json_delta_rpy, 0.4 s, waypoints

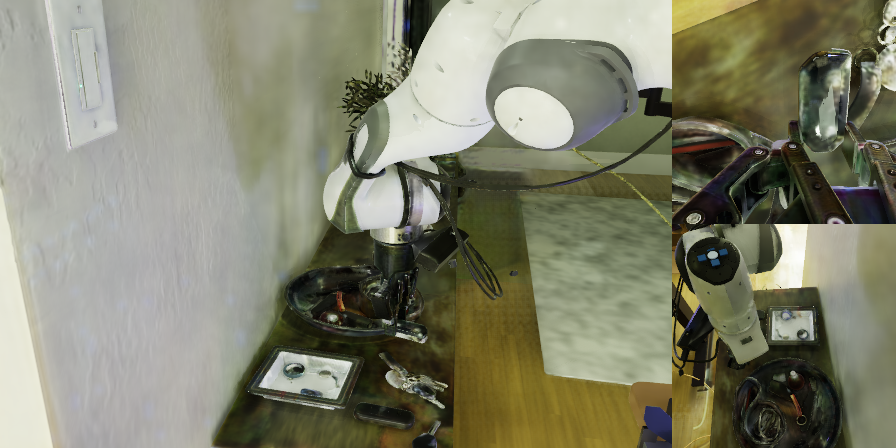R 476 -455 70, -2 -1 -100, 35 94 -1, 33. Camera 405 508 622, 17 -92 -36, -98 -18 0

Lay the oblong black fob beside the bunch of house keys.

{"arm": {"position": {"x": -37.3, "y": -31.8, "z": -10.5}, "rotation": {"roll": 0.5, "pitch": -1.1, "yaw": -3.0}, "grip": 0.00}}
